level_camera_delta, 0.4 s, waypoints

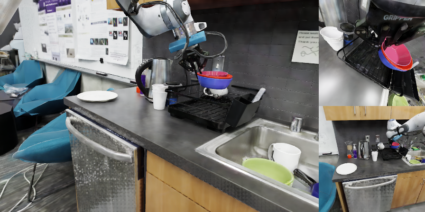R 173 126 898, 39 92 8, 89 -36 -30, 14. Camera 323, 1 28 96, 100 -4 0

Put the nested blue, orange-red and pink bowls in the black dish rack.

R520574506501499499486
